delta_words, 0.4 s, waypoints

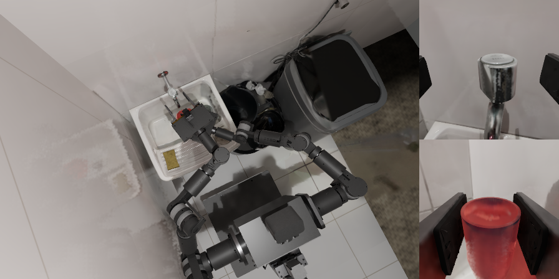R -137 1272 338, -94 3 35, 35 0 94, 32. L -142 1092 367, -62 -3 79, 79 0 62, 86. Camera 1394, 0 98 18, 100 0 0

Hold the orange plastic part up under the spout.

R right 0 close 17 L right 5 up 50 near 51 tipnear 7 cw 7 tipright 5 open 1
